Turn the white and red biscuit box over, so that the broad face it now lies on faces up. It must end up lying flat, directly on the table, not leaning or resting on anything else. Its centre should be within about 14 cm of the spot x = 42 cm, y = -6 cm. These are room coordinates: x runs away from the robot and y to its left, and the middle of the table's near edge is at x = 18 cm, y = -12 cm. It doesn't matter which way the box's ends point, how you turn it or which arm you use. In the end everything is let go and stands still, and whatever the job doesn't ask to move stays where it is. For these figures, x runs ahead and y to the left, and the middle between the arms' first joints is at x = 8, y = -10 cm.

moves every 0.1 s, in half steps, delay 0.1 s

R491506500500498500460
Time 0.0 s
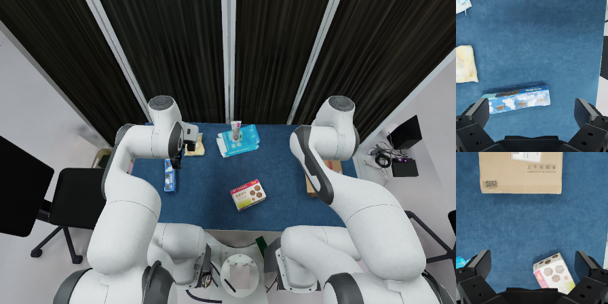C562 R577717355500600501496501400085e572633236 L451719356499600497494497400085e447633240

R481512497500496500460
R460528495500492500460
R445538494500490500460
R460526495500494500460
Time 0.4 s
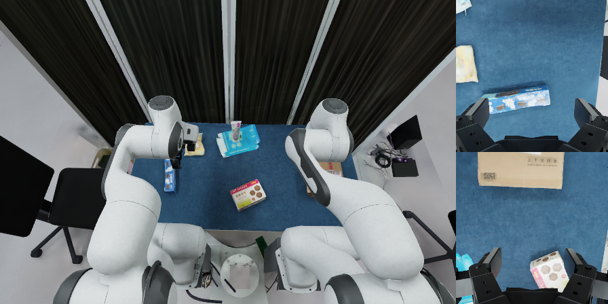C562 R572721354500600501500501400060e572633236 L451719356499600497494497400085e447633240

R461524498500496500460
R456528498500492500460
R437544495500488500462
R437546495500490500471
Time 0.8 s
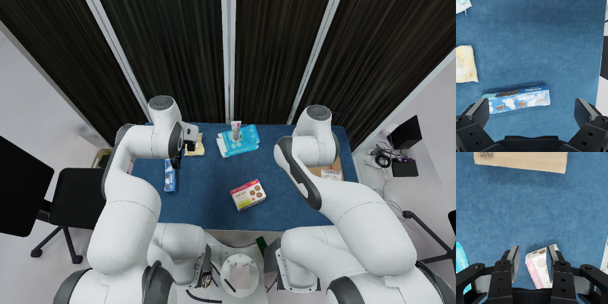C562 R563727353500600501506501400025e573633237 L451719356499600497494497400085e447633240

R442540495499490502479
R439538496499490502488
R437540495500490500500
R440542494500490500500
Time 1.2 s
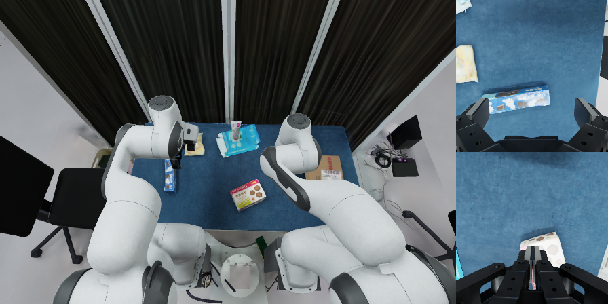C562 R552734352500600500513500401001e574631241 L451719356499600497494497400085e447633240

R438542493500490500500
R440542494502490501500
R439540496500490500499
R438540493500490500499
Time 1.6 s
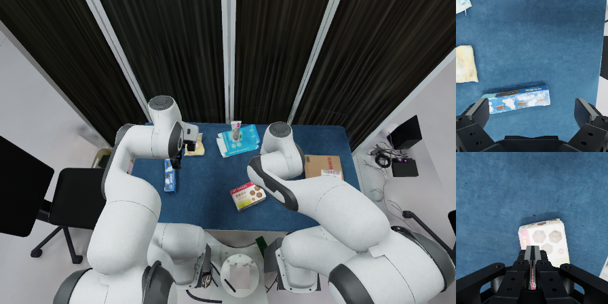C562 R539743350500600501522501402001e574629248 L451719356499600497494497400085e447633240

R442544495499490502499
R444548496499490502499
R453550496500490500499
R458554499500490500499
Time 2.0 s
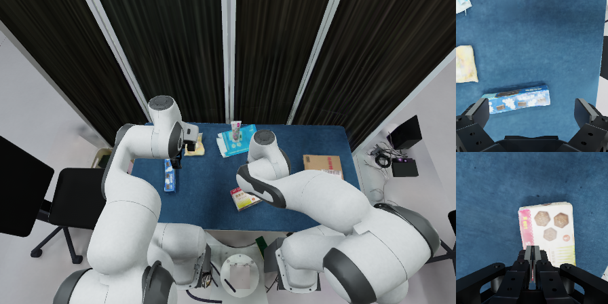C562 R528752349500600500529500404001e571626257 L451719356499600497494497400085e447633240

R465556498500490500499
R473556500500492500499
R481534502
R487526503500496500499
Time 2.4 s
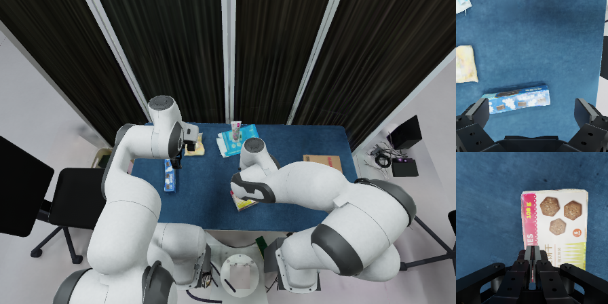C562 R520764348500600500537500407001e566625271 L451719356499600497494497400085e447633240

R492524503
R491534500500496500499
R493528501
R495518502500498500499
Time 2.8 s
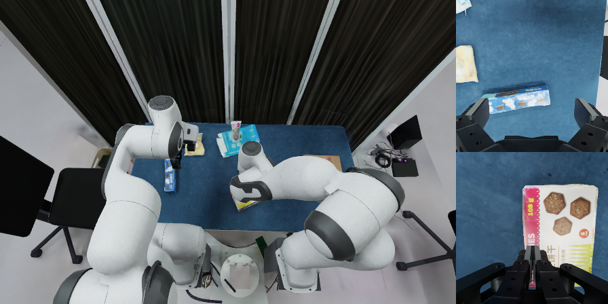C562 R519769348499600500539500408001e564626277 L451719356499600497494497400085e447633240

R496514500
R495516502500498500499
R495516502
R495514502501498498499
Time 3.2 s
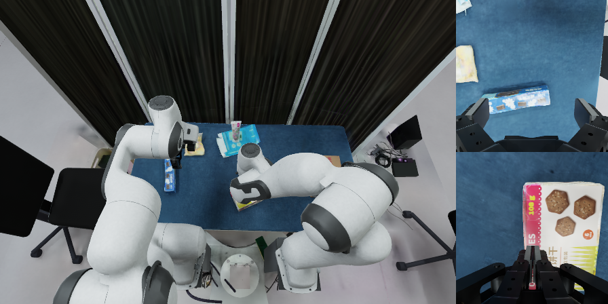C562 R518773348499600500540500408001e562626282 L451719356499600497494497400085e447633240

R496512503
R496508503
R499504502
hold
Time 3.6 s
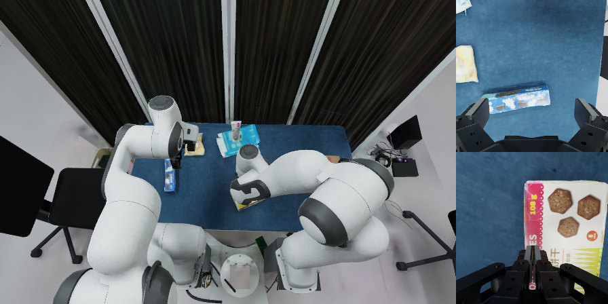C562 R517775348500600500541500409002e562627284 L451719356499600497494497400085e447633240

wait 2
R497506501
R495512502
R495510502
R495510502
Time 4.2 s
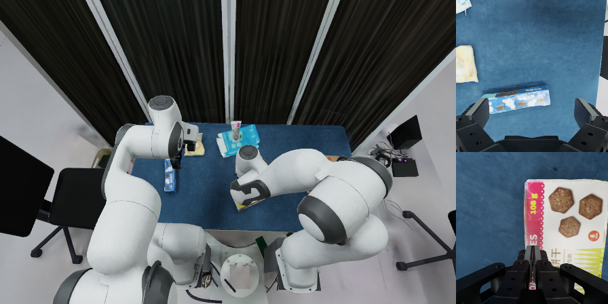C562 R517776348500600500541500409002e561627286 L451719356499600497494497400085e447633240

R495510502
R496510500
R496512500
R495510502
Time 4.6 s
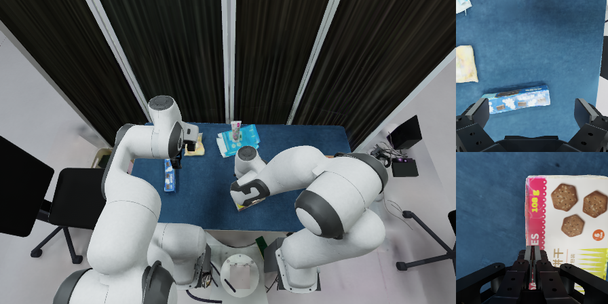C562 R516778348500600500541500409002e560628289 L451719356499600497494497400085e447633240

R495510502
R495512502
R495512502
R497510501
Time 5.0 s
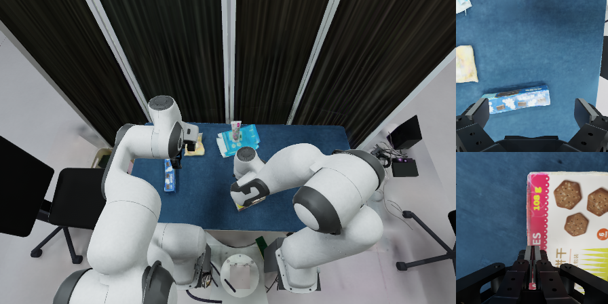C562 R515780348500600500541500409002e560628291 L451719356499600497494497400085e447633240

R499510502
R501510503
R499514502
R498516499
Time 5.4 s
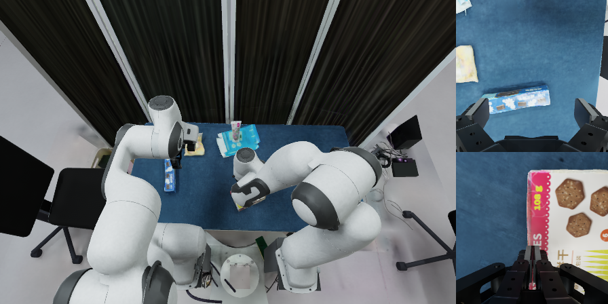C562 R515781348500600501541500409002e559629293 L451719356499600497494497400085e447633240

R500500500
R500500500
R500498500
hold
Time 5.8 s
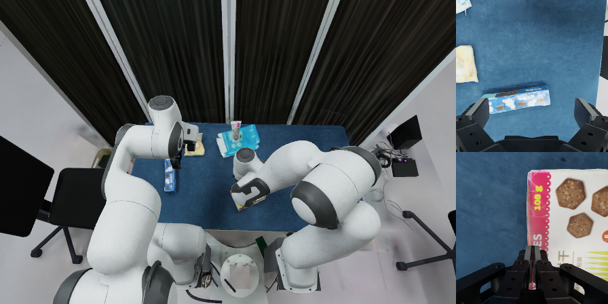C562 R514781348500600501541501409002e559629294 L451719356499600497494497400085e447633240

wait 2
R500504500
R500508500
R497508505496502498499
R494506512493502496499
R493506519483500494499
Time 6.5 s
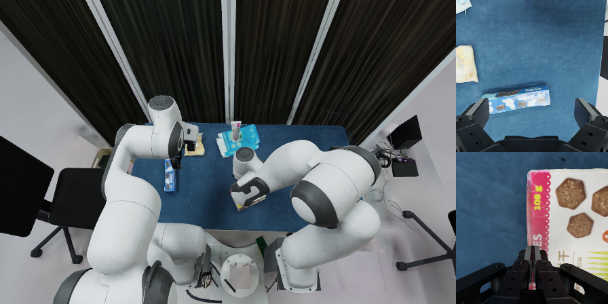C562 R514781349501600499540499409002e559630295 L451719356499600497494497400085e447633240

R491506522475500492499
R490510524470500489499
R488512523469500486499
R489514521469500486499
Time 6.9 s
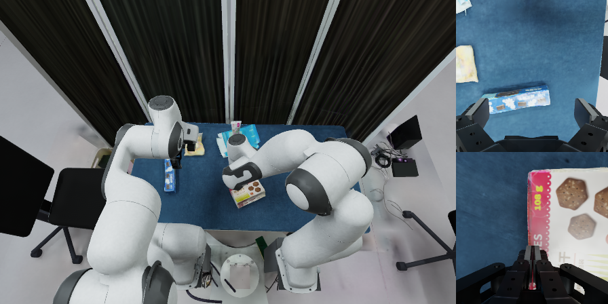C562 R513782352507599485540483410002e558632301 L451719356499600497494497400085e447633240

R490516520469500486499
R493520519469500486499
R494522517469500486499
R495524513471498487499
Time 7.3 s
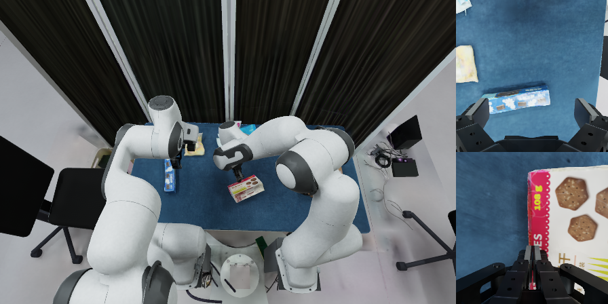C562 R511784356516592463537460416002e555640315 L451719356499600497494497400085e447633240

R495524513473498486499
R495522513475500487499
R495518513477500488499
R496510516488500494499
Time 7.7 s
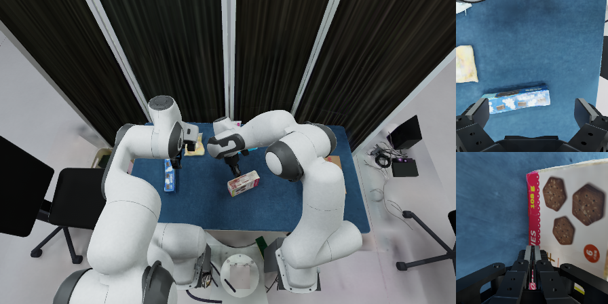C562 R510789358524579444532439428002e551653329 L451719356499600497494497400085e447633240

R495502518
R498484513508498502499
R504474506514498503499
R506456505527500509499
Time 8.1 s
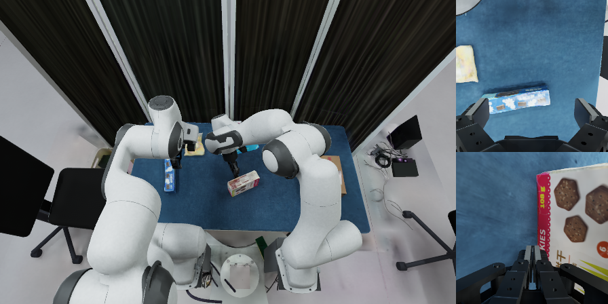C562 R508788362524579443532438428002e550655330 L451719356499600497494497400085e447633240

R509442505534500513499
R510434503536500516514
R509436500536500516511
R510442489536500516538
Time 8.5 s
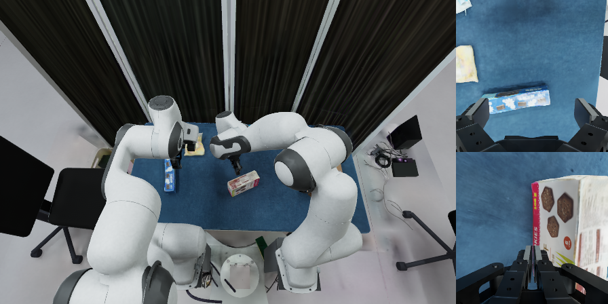C562 R509776364516592464537460416008e555640314 L451719356499600497494497400085e447633240

R514440478536500516529
R518462464529500513540
R516486464522500509540
R514506469516500508540
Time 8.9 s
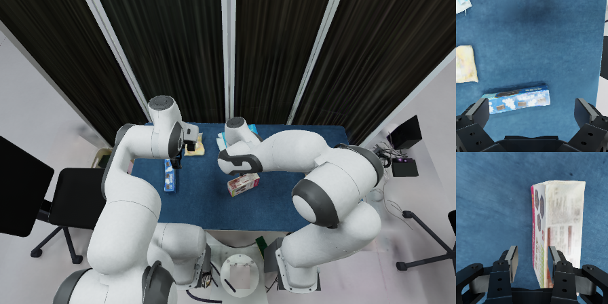C562 R512766360507599486540485410036e561629293 L451719356499600497494497400085e447633240

R509502478514500507532
R509494482509500505523
R506496485507500504515
R504502488505500503507
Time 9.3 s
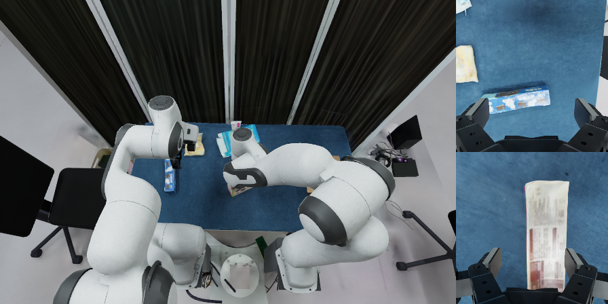C562 R514766356503600495541494409065e562627285 L451719356499600497494497400085e447633240

R507506486507500504500
R506502485507500504500
R506502485507500504500
R504500488
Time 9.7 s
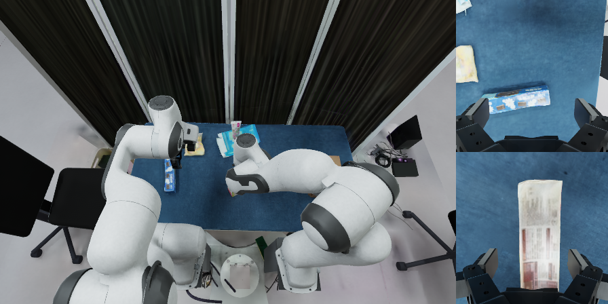C562 R515766353500600499541499409072e563626281 L451719356499600497494497400085e447633240

R500500496
hold
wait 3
R501518498500500500492
R502534496500498500492
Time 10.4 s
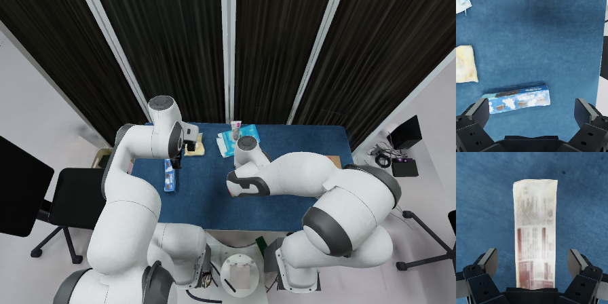C562 R515767352500600500541500409071e563626280 L451719356499600497494497400085e447633240

R502548496500498500490
R503544499
R502524501
R500508500500500500460
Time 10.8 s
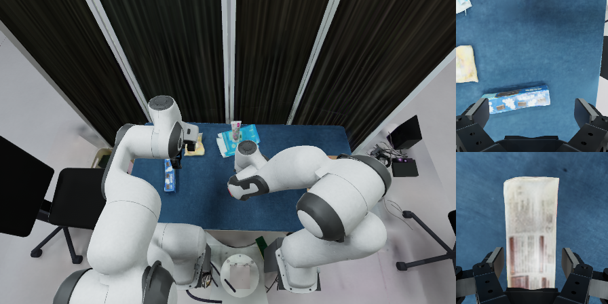C562 R516775351500600500542500409060e561627287 L451719356499600497494497400085e447633240

R499500502500500500460
R499500502500500500460
R500500500500500500460
R500502500500500500460
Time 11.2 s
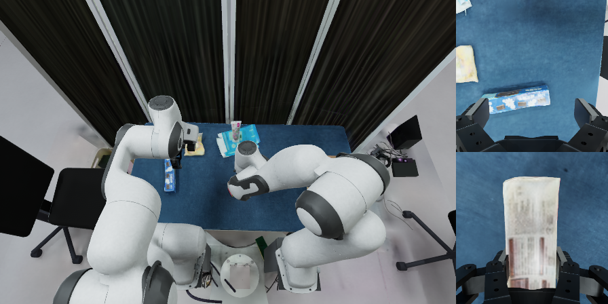C562 R516775351500600500542500409041e561628288 L451719356499600497494497400085e447633240

R500502500500500500460
R500502500500500500460
R500502500500500500460
hold
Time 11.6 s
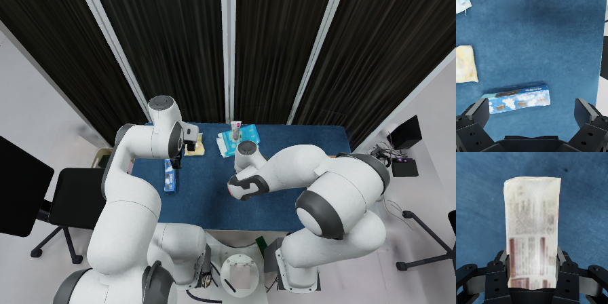C562 R516775351500600500542500409040e561627287 L451719356499600497494497400085e447633240

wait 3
R500486500
R500472500
R500458500
R498454499
R497474496
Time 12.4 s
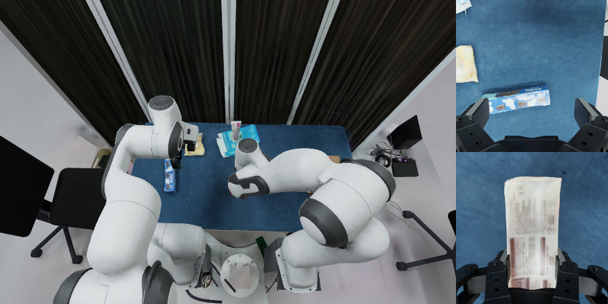C562 R516770352500600500541500409039e562627283 L451719356499600497494497400085e447633240

R498490499
hold
hold
R499496502
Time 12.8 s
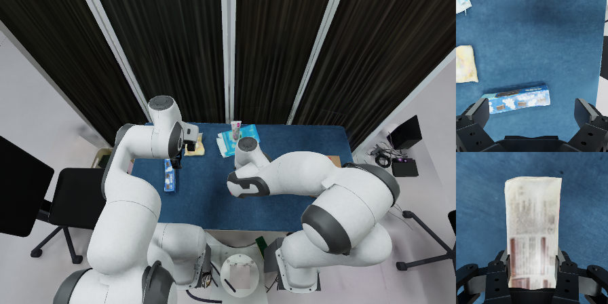C562 R515768351500600500542500409039e563626280 L451719356499600497494497400085e447633240

R499496502
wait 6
R499500497495500497490
R498500495489500495490
R494500495480500490490
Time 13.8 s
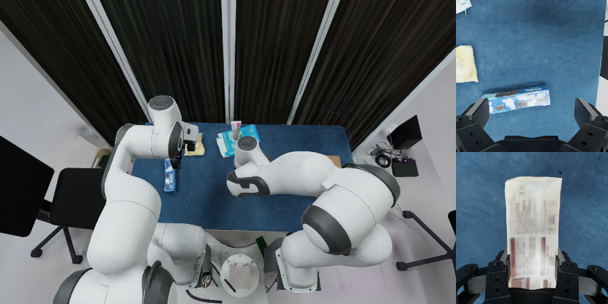C562 R516768351500600499542499409039e563626280 L451719356499600497494497400085e447633240

R492502494473500486490
R494502495468500484490
R494500495467500485490
R495500493467500485490
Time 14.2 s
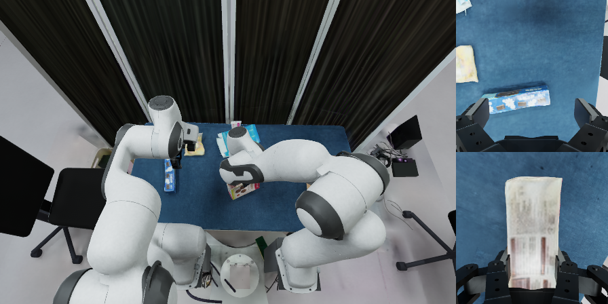C562 R515768348510597478541475412039e561628290 L451719356499600497494497400085e447633240

R495500493468500484490
R494502495468500484490
R494504495468500484490
R494510495468500484490
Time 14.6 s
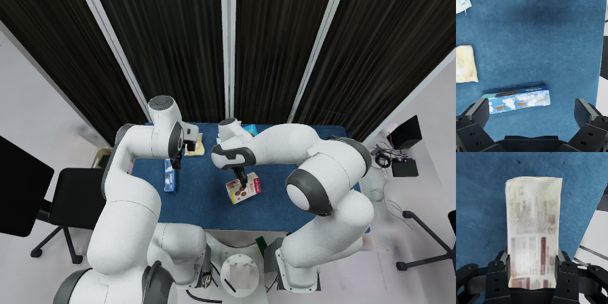C562 R514767346519589458537454420039e558632301 L451719356499600497494497400085e447633240

R494514495468500484490
R495526497473500486490
R498532499481500488490
R500530500492500494490
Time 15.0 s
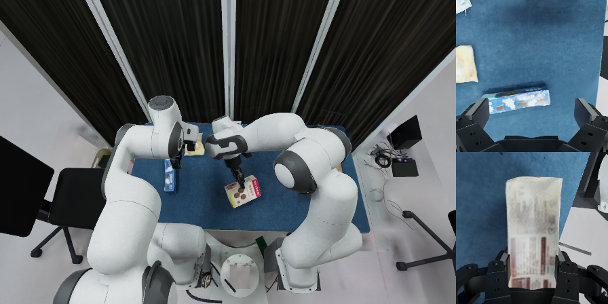C562 R513771344527573438531432434039e554642317 L451719356499600497494497400085e447633240

R497522501
R501516503501500498514
R502518501499500497505
R500522504501500498522
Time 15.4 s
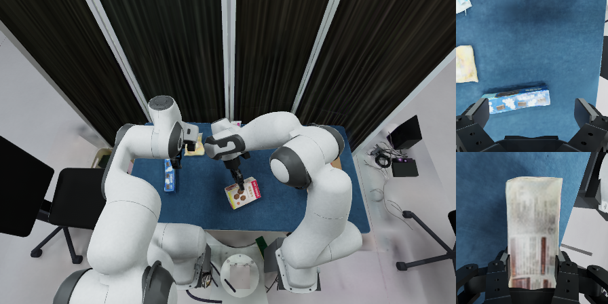C562 R512775343529571436530429436042e552645321 L451719356499600497494497400085e447633240

R497522510501500498517
R496524512501500498529
R496528512501500498521
R494530515501500498521
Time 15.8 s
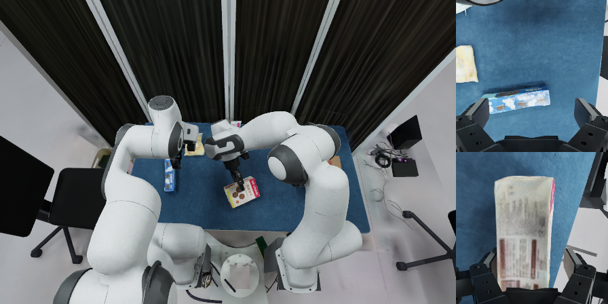C562 R512779345529571435529429436068e551648324 L451719356499600497494497400085e447633240

R494528515501498498513
R491524522501498498506
R491520527
R490512529
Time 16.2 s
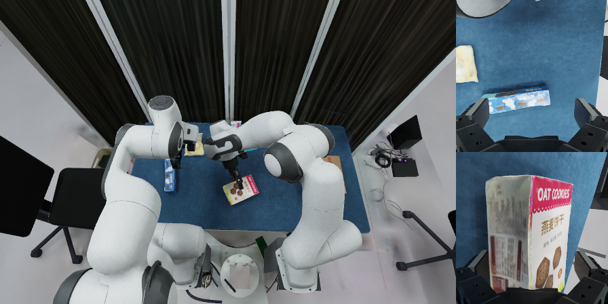C562 R510784348529571436530429436085e549652328 L451719356499600497494497400085e447633240

R491504527
R485490533
R483480543
R484448539
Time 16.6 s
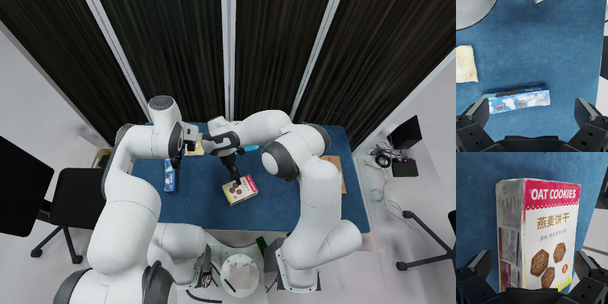C562 R507783354529571436530430436085e548655330 L451719356499600497494497400085e447633240

R491424527
R495428511
R495446506
R499486502
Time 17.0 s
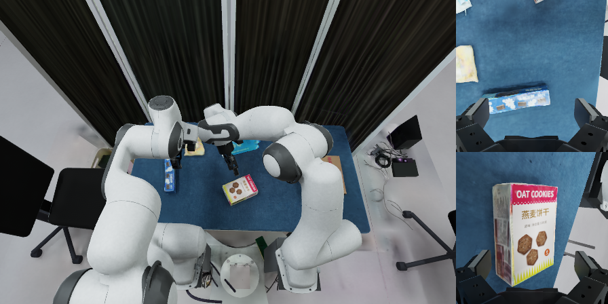C562 R505768359530571436530430435085e549652327 L451719356499600497494497400085e447633240

hold
R500508500
R500506500
R500504500
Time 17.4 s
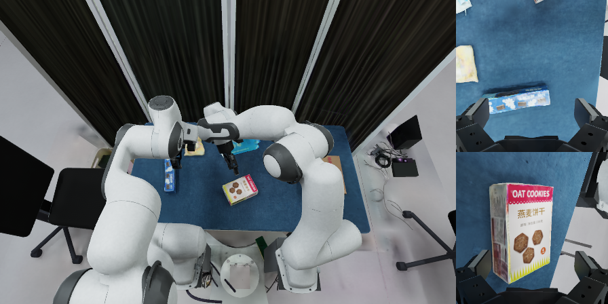C562 R505767360530571436529429436085e549652327 L451719356499600497494497400085e447633240

hold
hold
hold
hold
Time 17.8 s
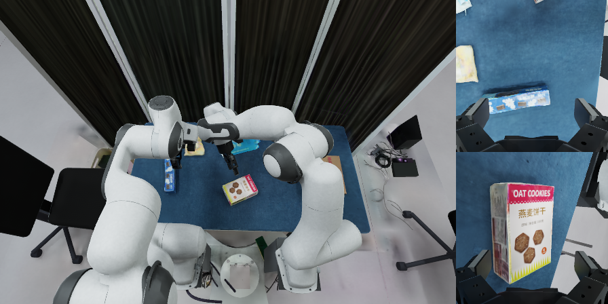C562 R505768360530571436529429436085e549652327 L451719356499600497494497400085e447633240

hold
hold
hold
hold
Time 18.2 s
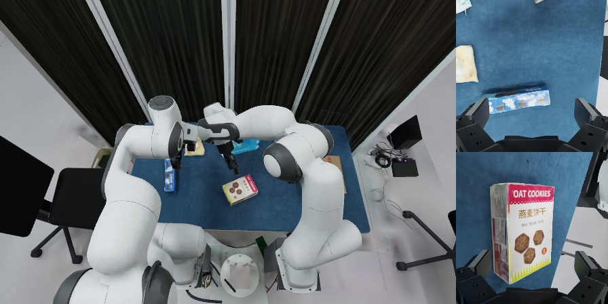C562 R505768360530571436529429436085e549652327 L451719356499600497494497400085e447633240

hold
hold
hold
hold
